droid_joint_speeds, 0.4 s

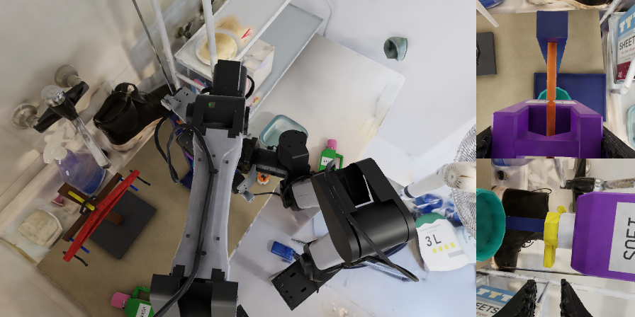R joints -18 92 17 60 -52 -102, 348 -120 296, 80 57 -17, 13 11 99, 19. L joints -41 109 109 -72 -25 -52, 368 -71 392, 49 14 -86, 27 -96 -1, 56. Camera 71 30 987, 32 -23 -92, -58 -81 0

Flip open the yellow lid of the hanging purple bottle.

[0.02, 0.01, 0.01, 0.03, 0.07, 0.01, 0.80, 0.00, 0.02, 0.04, -0.03, 0.00, -0.01, 0.84]
